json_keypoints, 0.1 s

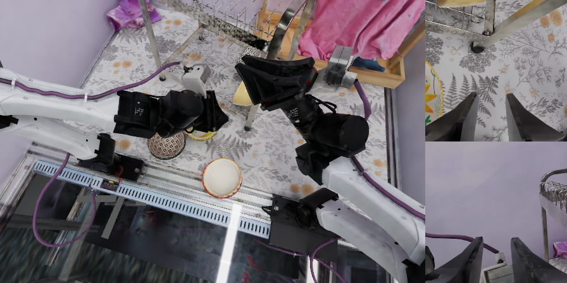R 170 -47 386, 30 76 58, 95 -28 -13, 24. L 175 -3 167, 75 -48 -46, -23 -83 50, 23. Camera -135 -64 705, 39 11 -91, 26 -96 0
{"right": {"points": [133.4, -138.4, 316.9, 148.5, -41.1, 389.1, 190.7, -53.4, 383.1]}, "left": {"points": [86.0, 55.2, 222.1, 170.5, -20.6, 177.8, 180.5, 15.3, 156.2]}}

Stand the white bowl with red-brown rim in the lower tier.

{"right": {"points": [133.3, -138.4, 316.7, 148.7, -41.1, 388.8, 190.6, -53.3, 382.8]}, "left": {"points": [48.4, 43.0, 214.6, 135.5, -23.0, 160.3, 145.5, 17.1, 145.4]}}
